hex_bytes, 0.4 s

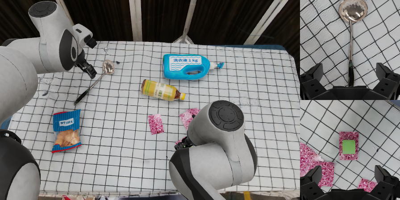R 154 699 107, 0 100 0, -86 0 -52, 85. L -262 706 392, 2 100 2, 80 0 -61, 85. Camera 841, 1 94 35, 100 -1 0

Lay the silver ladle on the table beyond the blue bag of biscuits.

8008008008008008000007F87FC7FA7F87F87F7002
